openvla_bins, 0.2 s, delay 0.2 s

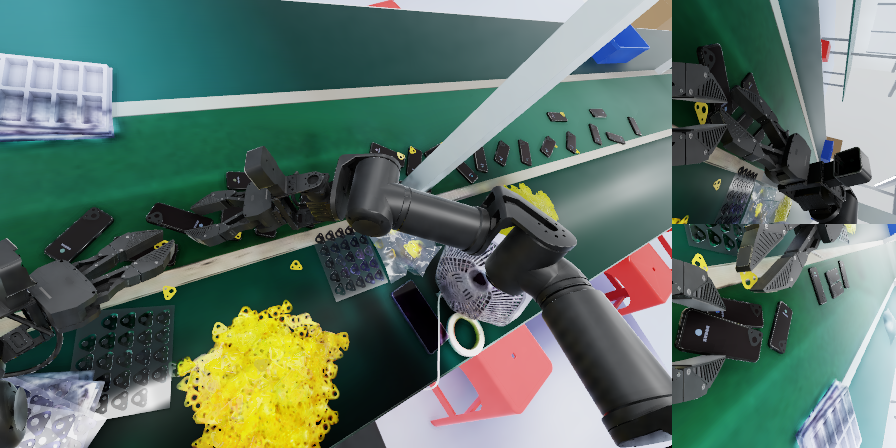R -267 -3 621, -95 21 22, -5 -83 56, 50. L -295 34 549, 51 -44 74, 79 58 -19, 24. Camera 691, 34 -40 -85

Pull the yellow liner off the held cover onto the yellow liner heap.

121 123 133 133 130 132 19 133 136 128 127 125 128 39
